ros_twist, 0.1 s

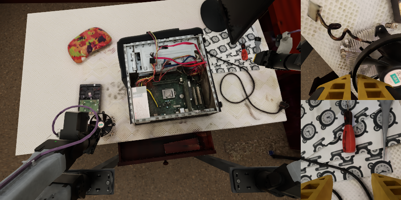R 483 -425 97, 54 12 -83, -9 -97 -20, 39. L 159 298 76, 18 0 -98, 91 -39 16, 3. Camera 150 78 706, 24 -1 -97, -1 -100 0

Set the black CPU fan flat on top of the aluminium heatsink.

right_twist: {linear: {x: 0.000, y: 0.000, z: 0.000}, angular: {x: 0.00, y: 0.00, z: 0.00}}
right_gripper: {position: 0.040}
left_twist: {linear: {x: -0.019, y: -0.002, z: -0.013}, angular: {x: 0.01, y: 0.07, z: -0.01}}
left_gripper: {position: 0.000}
